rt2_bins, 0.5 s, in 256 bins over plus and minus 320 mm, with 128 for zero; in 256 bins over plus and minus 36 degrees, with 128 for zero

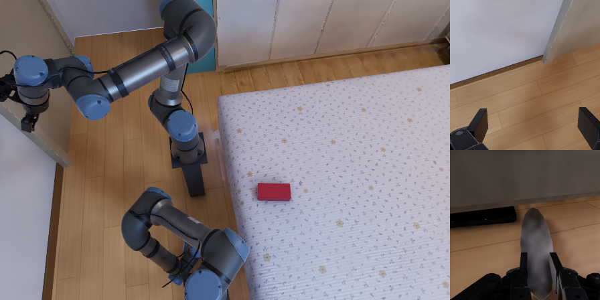R 186 -148 -495, 91 -32 -26, -32 -95 1, 24. L -480 314 365, -44 17 -88, 33 94 2, 88. Camera 58 -365 1228, 8 46 -88, 99 -17 0

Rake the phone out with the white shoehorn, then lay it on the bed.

0 139 125 126 127 131 128 254 128 128 128 128 128 128 0
